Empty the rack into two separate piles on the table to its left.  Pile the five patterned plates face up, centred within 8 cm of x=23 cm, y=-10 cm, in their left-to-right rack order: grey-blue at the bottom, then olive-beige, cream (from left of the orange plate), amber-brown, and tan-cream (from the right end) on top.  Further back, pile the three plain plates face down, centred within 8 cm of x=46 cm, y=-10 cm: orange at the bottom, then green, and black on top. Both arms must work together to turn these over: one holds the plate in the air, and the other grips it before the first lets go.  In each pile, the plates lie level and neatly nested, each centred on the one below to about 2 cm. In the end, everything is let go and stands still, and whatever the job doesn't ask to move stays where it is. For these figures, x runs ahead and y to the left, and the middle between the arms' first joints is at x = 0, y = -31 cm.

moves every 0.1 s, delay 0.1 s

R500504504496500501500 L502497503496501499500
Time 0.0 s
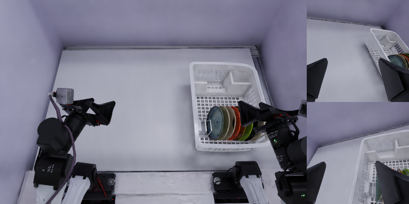C560 R579642335483495598589542518091 L460655343538503592584458467091

R500508507492500502500 L505494506491502497500
R499515513486500502492 L508490512484503495495
R498520517481501503492 L511481515481504492495
R497521517479501503489 L512477516480504490492
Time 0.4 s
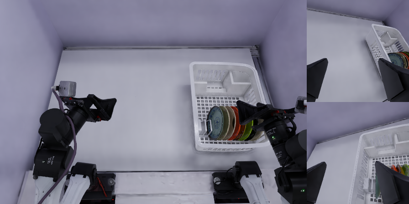C560 R578647338483504598589544514087 L462656347539513591583453471089

R497520515478502502494 L513480516478504488500
R500520512479506500490 L513483516477504488494
R502520511479507499493 L513485517477503487500
R500521508479506497490 L513486518477503487494
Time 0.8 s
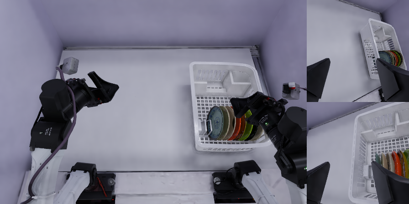C560 R575655343480528594588547505075 L465652355543531585578440482081

R503522508479508496494 L512488518476502487500
R502521506480508493490 L511490519476501487494
R499521504480506492493 L511490519477501486500
R501520502481507490489 L511492519477500486494
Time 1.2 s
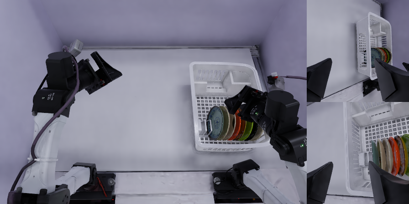C560 R573664347484551585591541493064 L468652366548548574571430500075

R503518502482507488493 L510495520476500486500
R503517500484507486490 L510497521476499486494
R503515498485506485494 L509499521476499486500
R504513497486506483490 L508501521476498486494
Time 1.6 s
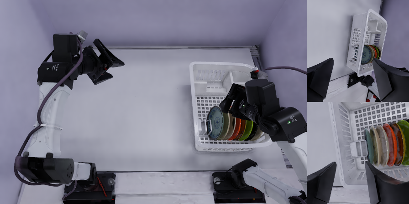C560 R570673348492569572595527484052 L470653376552559562563424519068

R505511497487505482493 L508502521476497486500
R505510497489505480489 L507504521476497486494
R506508496491504479494 L507506520476496486500
R506505496492503478490 L506508520475496486495
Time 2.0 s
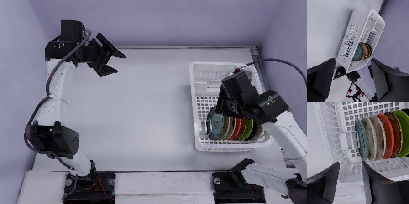C560 R567680348505581558598507482040 L471658387557567548553426540062

R507503497493502477494 L505509519475495486500
R507500498495501476490 L504511518475495486495
R508498498496501476494 L504511515476495486500
R509495499499501481495 L503504507481496488500
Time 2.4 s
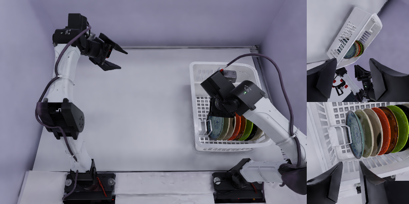C560 R565684347520585549598486485030 L472666397561571535543433560057

R510493500501501483495 L503501504484497489500
R511491500502501485495 L503497501487497491500
R509490500502500486500 L503496502489497491500
R508490501503501488500 L503496500491498492500
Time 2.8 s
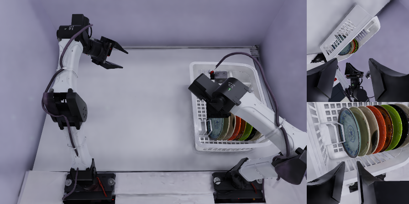C560 R565686347530583546595472488023 L472671401565571526536441572055

R511493502503501491500 L505494497493499494500
R513494502504502493500 L506491496497499495500
R514496503504502495500 L508488495499500496500
R514499502504501495500 L510489494500500496500
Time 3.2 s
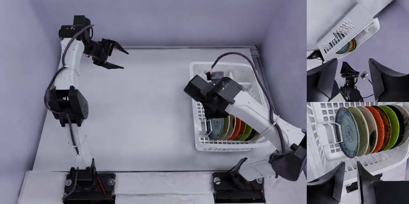C560 R564686347534582546594467489023 L472674402566572523533445576055

R514502502504501495500 L510490494500500496500
R514501503504501496500 L511491494501500496500
R513497504505501497500 L510486493502501496500
R512494504505501497500 L509482493504501497500
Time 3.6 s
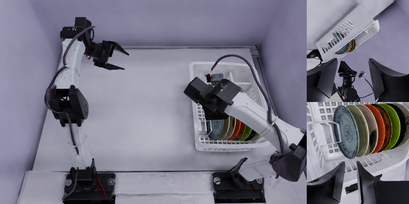C560 R565689346535582545593466489023 L473677403566572521532448579055

R510493503505500496500 L508478493505501497500
R510493503504500496500 L507478493504501497500
R510493503504500496500 L507478491504502497500
R511493502504500496500 L507478491504502497500
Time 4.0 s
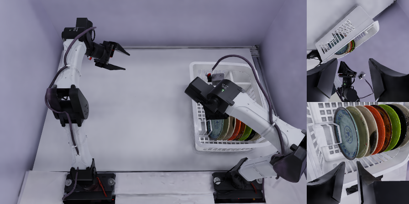C560 R566689347535582546594467488023 L474677403566572521531447579055

R510494502503500496500 L506479491504502497500
R508495501502500497500 L505482493503501497500
R505497501 L502490496
R502499500 L501498499
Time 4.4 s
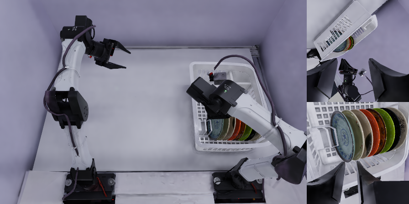C560 R568687348537579549593465487023 L475671401568569524531443576055

L500504501
L499505501
L499505501
L499505501
L499505501
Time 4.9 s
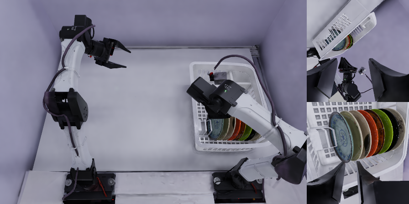C560 R568687348538579549592464487023 L475670401569568524531442576055

L499505501
L499505501
L499505502
L499505502
L499505502
L499504502
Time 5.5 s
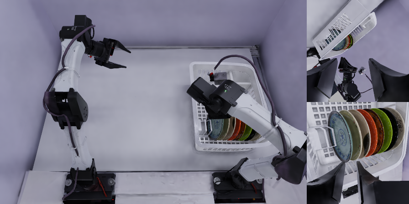C560 R569687347538579549592463487023 L475670400569569524531443576055

L499503501
hold
hold
hold
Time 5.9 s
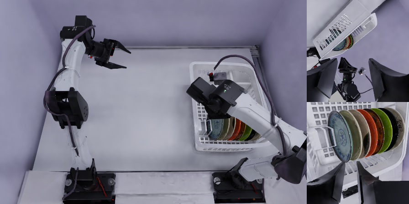C560 R568687347538579548592463487023 L475671401569569523531444577055

R503511503501500500500
R507524506
R510533508502499499500
R511535510503498499500
R509532511505498500500
R510531513507498500500
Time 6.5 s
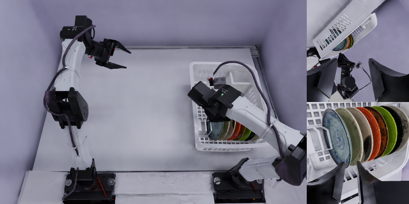C560 R572696348541579546591460488023 L475671401569569523531444577055

R508526511507499499500
R507520511507499499500
R503509510507499500493
R503505508506500500493
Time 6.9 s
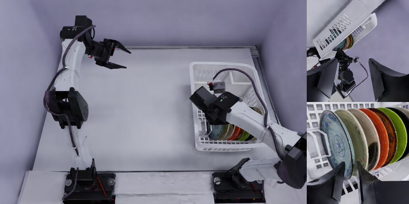C560 R574705349541578548591459489022 L475671401569569523531444577055

R503501506505500500480
R504501504504500499484
R503501503504500499491
R501502502504500501500
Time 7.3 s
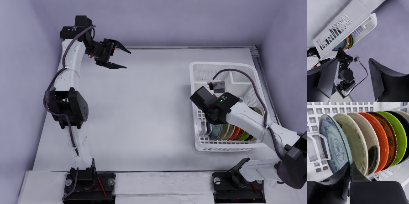C560 R575705351542576549590458488005 L475671401569569523531444577055

R500501503503500501500
R500501503503500501500
R499501503
R498501503
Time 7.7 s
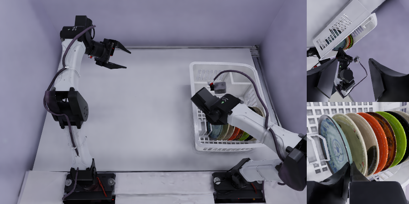C560 R575705351541576551590459487005 L475671401569569523531444577055

R496497503501500497497
R493493503501500493497
R496481503501501492497
R500469503500501492497
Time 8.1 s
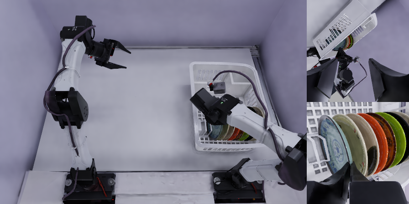C560 R575705351543574552589457488005 L475672401569569523531444577055

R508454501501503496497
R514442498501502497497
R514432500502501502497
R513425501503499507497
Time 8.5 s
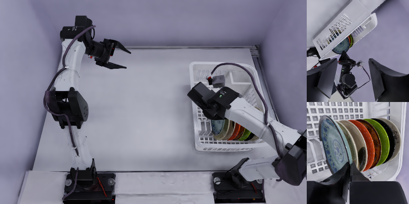C560 R575694353546571553587453487005 L475672401569569523531444577055

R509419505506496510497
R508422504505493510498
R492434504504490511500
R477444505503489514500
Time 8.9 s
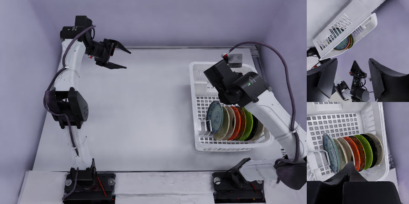C560 R576668359537567565593468481000 L475672401569569523531444577055

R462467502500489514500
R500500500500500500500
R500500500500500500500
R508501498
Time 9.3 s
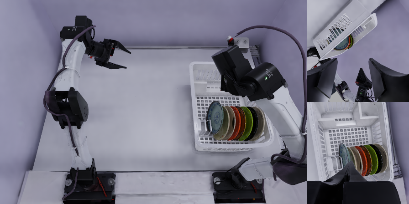C560 R571656362526565572596478485000 L475672401569569523531444577055

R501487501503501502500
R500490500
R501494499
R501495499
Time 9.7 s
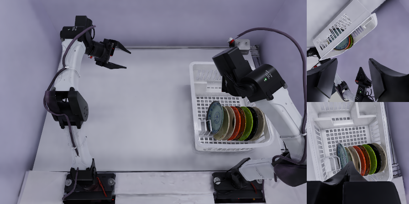C560 R572656362527564572596478483000 L475672401569569523531444577055

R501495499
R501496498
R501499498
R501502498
